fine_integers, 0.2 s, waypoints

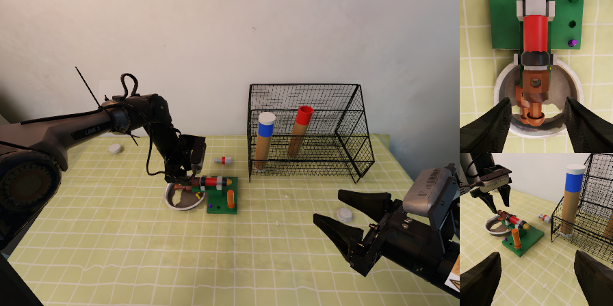R 181 -148 239, 72 59 -36, 62 -78 -4, 69. L 355 157 106, -2 -17 -98, -100 4 1, 48. Camera 20 22 548, 69 2 -73, 1 -100 -2
18075,-14833,23865,-21868,-7355,-14742,6879,35549,15737,10641,20817,-21650,1699,4763

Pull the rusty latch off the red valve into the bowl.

18080,-14838,23867,-21870,-7328,-14733,6964,35759,14935,7801,20822,-21773,1878,4658
